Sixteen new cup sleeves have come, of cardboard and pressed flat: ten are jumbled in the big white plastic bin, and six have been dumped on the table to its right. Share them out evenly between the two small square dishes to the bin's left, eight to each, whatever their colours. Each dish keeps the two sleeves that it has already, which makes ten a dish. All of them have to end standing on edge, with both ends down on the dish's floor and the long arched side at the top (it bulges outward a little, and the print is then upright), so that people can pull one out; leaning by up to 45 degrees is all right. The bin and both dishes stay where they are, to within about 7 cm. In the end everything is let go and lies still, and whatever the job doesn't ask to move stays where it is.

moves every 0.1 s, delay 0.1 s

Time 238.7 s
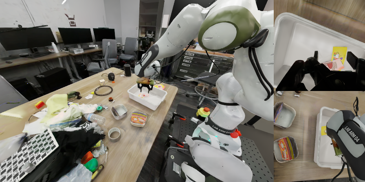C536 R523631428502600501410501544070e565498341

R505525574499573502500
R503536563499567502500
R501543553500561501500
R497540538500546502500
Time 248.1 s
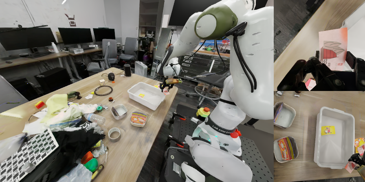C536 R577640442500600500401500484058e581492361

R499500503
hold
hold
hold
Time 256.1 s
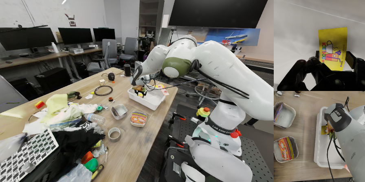C536 R515665447501600500407501538058e552527361

R520442497500491499490
R525422497500488500490
R537414493499485500490
R547415489499483501490
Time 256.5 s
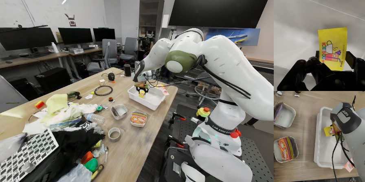C536 R523647449502600501403502525058e558515358

R563433486498482501490
R574451483498481501490
R586470482499481501490
R591482485500480501490
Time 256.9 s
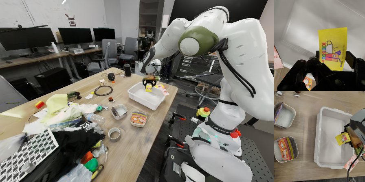C536 R542635447502600499400502509058e567501356

R590490486501481502490
R585494489501482502490e551466507
R568499492502485503490
R551503496502487503490
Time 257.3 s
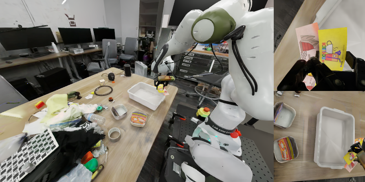C536 R570635443502600498400502492058e578493358

R527507499502491503490
R510510502503494502490
R498508505503497501490
R494506508503499501490
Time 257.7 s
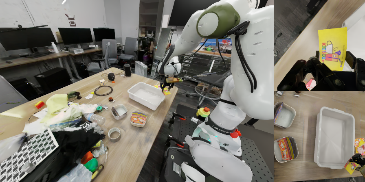C536 R578639440501600497401500484058e583491361

R495502510504500501490
R498501512504500500490
R500499513504500500490
R500499512503500500490
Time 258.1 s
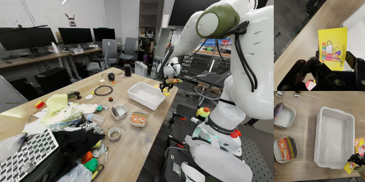C536 R577640440500600497401500484058e583491361

R500499512503500500490
R500499512503501500490
R499499511
R498499508
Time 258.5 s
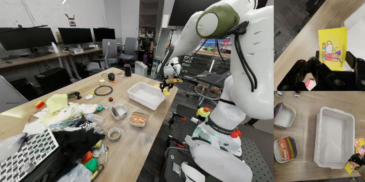C536 R577640442500600499401500484058e583492361

R498500506
R498500504
R499500502
hold
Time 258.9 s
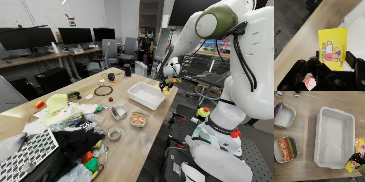C536 R577640443500600500401500484058e582492361

hold
hold
hold
R500499499500500500516
R500499499500500500516
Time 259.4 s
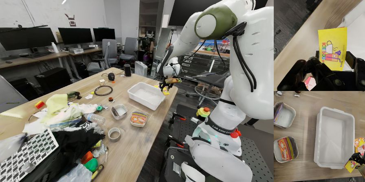C536 R577640443500600500401500484063e582492362

R500495500500500500515
R500491501500500500507
R500485511
R501479521
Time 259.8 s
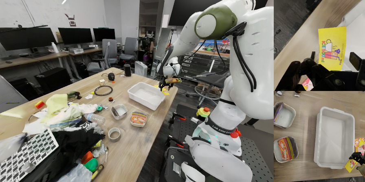C536 R577639445500600501401500484074e582492362

R501478541
R502479557
R504486575
R507494586498499497500
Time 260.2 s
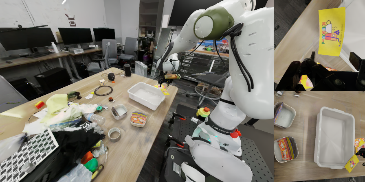C536 R576631462497600502401497486074e582496368

R506504590498498496500
R505512591498498496500
R502518581498498496500
R500521572498498497500
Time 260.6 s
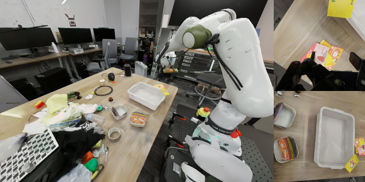C536 R578632487498600502401499486074e580508380

R498519554498498498500
R497516540498498498500
R496509524
R496503514
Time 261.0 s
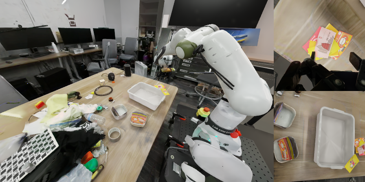C536 R578637497500600501401500484074e580518389

R496499507
R497496504
R498496502
R500496502
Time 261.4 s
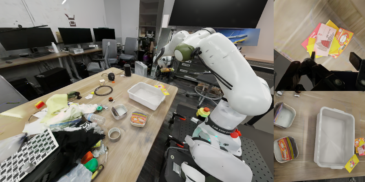C536 R577637499500600500401500483074e580521390

R501498501
R502500500
R502501499
hold
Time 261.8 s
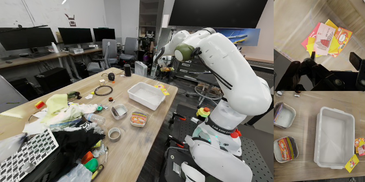C536 R577637499500600500401500484074e580521391

hold
hold
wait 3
R501500500500494500500
R501501500500488500500
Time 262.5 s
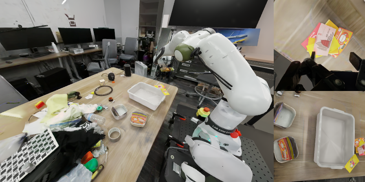C536 R577637499500600500401500484074e580521391

R502505500500472500500
R502509500500458500500
R503513500501444500500
R503515502501434501500
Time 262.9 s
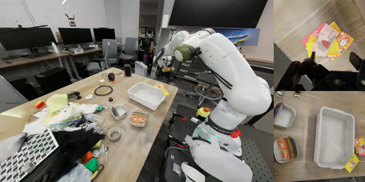C536 R578639499502600499413501451074e582522392

R504516502501428501500
R503515501501426502500
R502513500501425502500
R501512499501424503500
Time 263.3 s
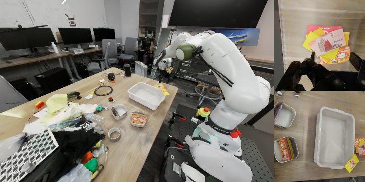C536 R580645499503600499468500405074e586523395

R500511498502423503500
R500509498502423504500
R499508497501424504500
R499507496501424503500
